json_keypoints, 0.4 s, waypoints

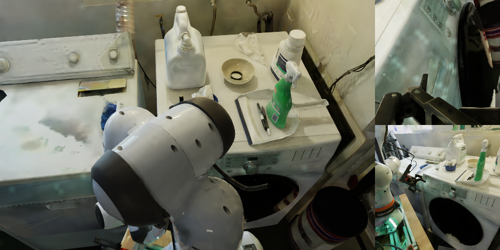R 283 121 73, 69 -55 -47, -72 -51 -47, 88. Camera -123 -5 979, 57 19 -80, 31 -95 -1
{"arm": {"points": [200.2, 186.9, 129.5, 322.3, 148.7, 98.5, 244.5, 94.1, 47.3]}}

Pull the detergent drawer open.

{"arm": {"points": [204.5, 193.6, 75.4, 331.8, 175.2, 47.5, 265.6, 102.9, 2.3]}}
